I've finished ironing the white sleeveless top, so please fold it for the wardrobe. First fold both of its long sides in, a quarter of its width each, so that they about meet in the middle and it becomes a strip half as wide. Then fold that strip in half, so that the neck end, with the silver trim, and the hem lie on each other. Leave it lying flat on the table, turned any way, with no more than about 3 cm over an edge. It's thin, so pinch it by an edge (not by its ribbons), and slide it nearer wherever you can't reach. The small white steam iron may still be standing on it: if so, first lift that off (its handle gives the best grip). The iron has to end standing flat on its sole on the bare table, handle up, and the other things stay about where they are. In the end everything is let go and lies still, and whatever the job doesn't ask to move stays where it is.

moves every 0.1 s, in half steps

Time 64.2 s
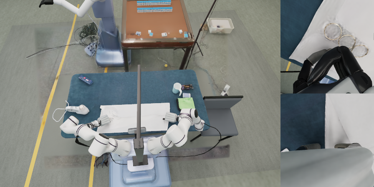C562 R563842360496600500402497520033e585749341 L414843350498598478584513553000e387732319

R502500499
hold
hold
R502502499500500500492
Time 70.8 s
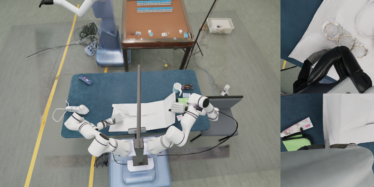C562 R566789364495599511400495506008e587703344 L443843354497597478583515553000e392733325

R463450496502494499498e479436488
R454442496502494499498e475426481
R474466498
R470472498499496498498
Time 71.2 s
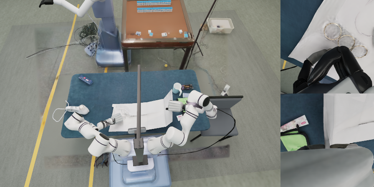C562 R559780363495599512400495503008e583692341 L443843354497597478583515553000e392733325

R454466495499492496498
R439458495501490497498
R465474495
R463478496499496498498
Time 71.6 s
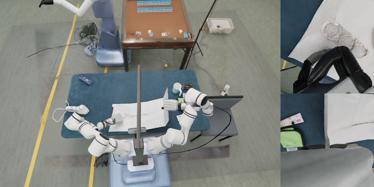C562 R549774363496599512400496498008e576683339 L443843354497597478583515553000e392733325

R447474495499494498498
R435466495502490499498
R461480496
R458484495499496498498
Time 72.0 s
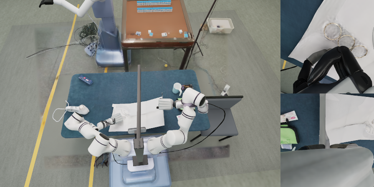C562 R539769362496599512400497493008e570676335 L443843354497597478583515553000e392733325

R444482496499494496498
R431474496499492498498
R457484498
R457490498499496498498
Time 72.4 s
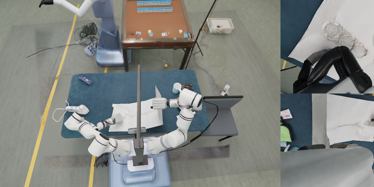C562 R529765362497599512401498489008e564671331 L443843354497597478583515553000e392733325

R442492496499494498498e480480479
R429488495499492498498e475480477
R454492496
R453496497500496500498
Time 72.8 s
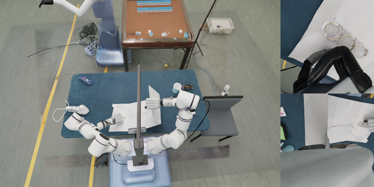C562 R516763361497599511401499486008e559668328 L443843354497597478583514553000e392733325

R438500498499494498498
R427498495499492498498
R454500496
R454504496
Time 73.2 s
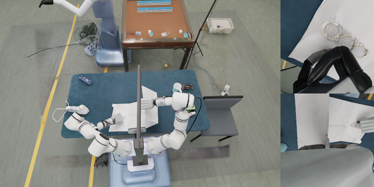C562 R505763361498599510402500482008e552667327 L443843354497597478583514553000e392733325

R440508497498498501498
R427510495
R455508498
R454512496499498498498
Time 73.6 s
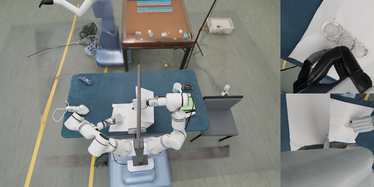C562 R493765360497600509402499481008e545668328 L443843354497597478583514553000e392733325

R442518498
R431520496499496498498
R455514498
R457516498
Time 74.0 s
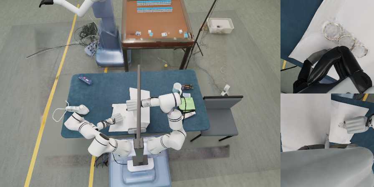C562 R482768360498600509402500479008e537670329 L443843354497597478583514553000e392733325

R445524500500498500498e467518513
R434530497e460524513
R458520500
R461524498499498498498 L498496501
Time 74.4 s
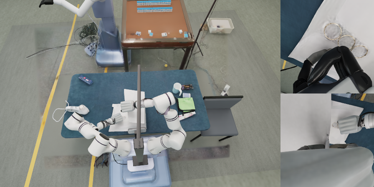C562 R471773359497600508402499478008e530674331 L443843354497597478583514553000e391733325

R449534500 L494490500500498500500
R439540495 L492488501500496500500
R460526494497496499498 L494492500
R465528497 L475476502500490500500
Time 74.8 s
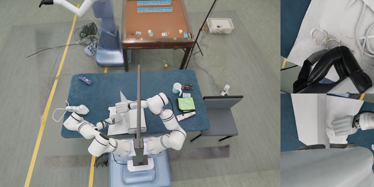C562 R461779359498600507403499477008e522680333 L441841354498597477582515555000e390731324

R455540498 L454460503502484499500
R449550494 L441452505502482499500
R469530496 L462470500500490500500
R472532497500498500498 L459474503503492501500
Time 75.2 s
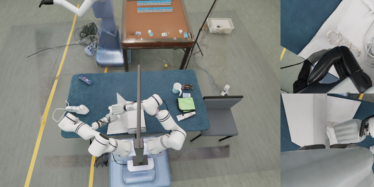C562 R454786359498600507403500476008e516686334 L433834354500597477577515562000e387724321

R460544499498496501498 L448468501500488500500
R454556496 L433464502501486502500
R472536499 L456476502503492501500
R476536498 L456480500503492501500
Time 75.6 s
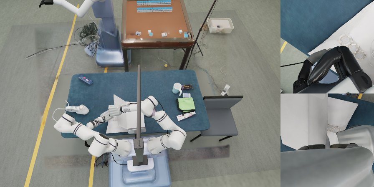C562 R446794358497600506403499475008e511694336 L423829354502597477572515568000e385717317

R468548500497498499498 L443476500500490500500
R465560497e486558515 L425472504501488502500
R478538499 L451480506503492501500
R480540496 L451484504503492501500
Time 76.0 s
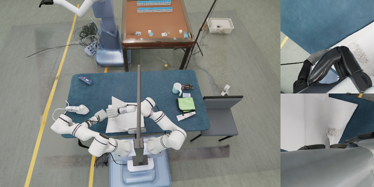C562 R439804358498600505403499474008e508705338 L412824354504597477566514574000e384712314

R472554499498498501498 L441482501502490499500
R475562496 L429480501501490504500
R478562497 L431484502501492504500
R476566498498498501498 L429488503503494501500
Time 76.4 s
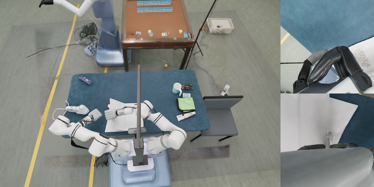C562 R433815358497600504404498473008e505717338 L399821354506597477561515578000e383709312

R484556497 L441492501
R490554497 L471496501
R491552499497500499498 L496500501
R496550499
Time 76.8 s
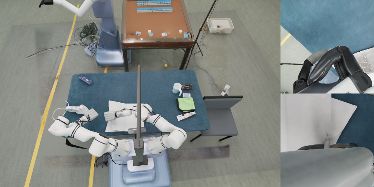C562 R430826358496600502404497473008e506729338 L393820354505597478560515579000e383710311

R498534501
R498526501e513528506
R498526501e515528508
R500524500
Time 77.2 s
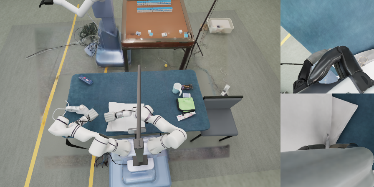C562 R430831358496600502404497473008e507735339 L393820354505597478560514578000e383710311

R499520498
R500516500497498499498
R500516500
R501516502
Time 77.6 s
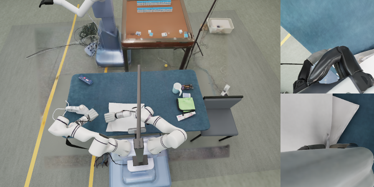C562 R429834358496600501404497472008e508739338 L393820354505597478560514578000e383710311

R502516499
R503512501
R503506501
R503504501e509502508
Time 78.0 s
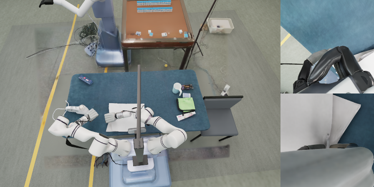C562 R429836358496600501404497472008e509742337 L393820354505597478560514578000e383710311

Re507500508
hold
R499498504
hold
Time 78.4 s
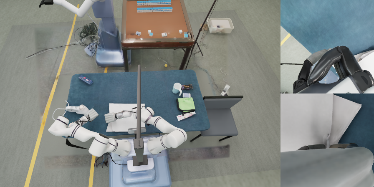C562 R429836358497600501404497472008e509742338 L393820354505597478560514578000e383710311

hold
hold
hold
hold
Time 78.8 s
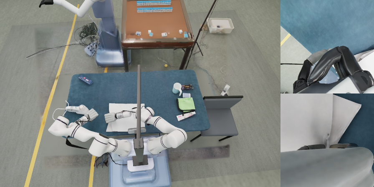C562 R429836358497600501404497472008e509741339 L393820354505597478560514578000e383710311

R504486501500500500538 L500500500500500500540
R506472500500500500538 L500500500500500500540
R518454502500500500519 L500500500500500500522
R533444504500500500505 L500500500500500500506
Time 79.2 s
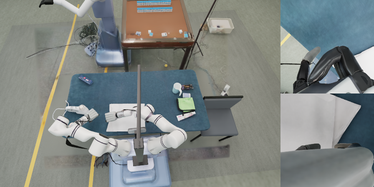C562 R432831358498600502404498471032e509735341 L393820354505597478560514578033e383710311

R527454504
R533460504
R550460504e533450529
R553460507e537450530
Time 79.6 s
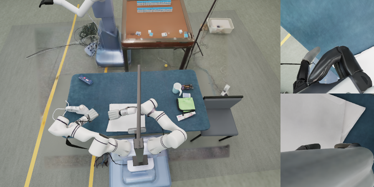C562 R441821360497600502404498472033e514722346 L393820354505597478560514578034e383710311

R555464507
R559466507
R561470511
R563474510
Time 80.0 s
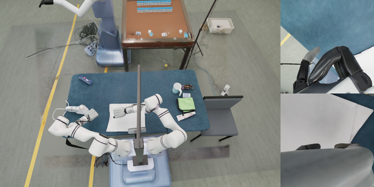C562 R453814362497600502404498472033e522713350 L393820354505597478560514578034e383710311

R566476509
R565478510
R565478510
R567480511
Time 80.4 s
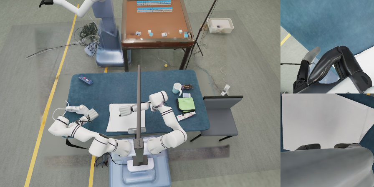C562 R466810364497600501404498472033e529708353 L393820354505597478560514578034e383710311

R565482512
R565484510
R569484510
R567486511
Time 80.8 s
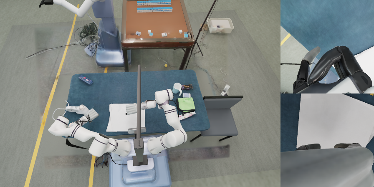C562 R480806366497600502404498472033e538704354 L393820354505597478560514578034e383710311

R567488511
R568490509
R564494508e548496505
R539496504e533498504
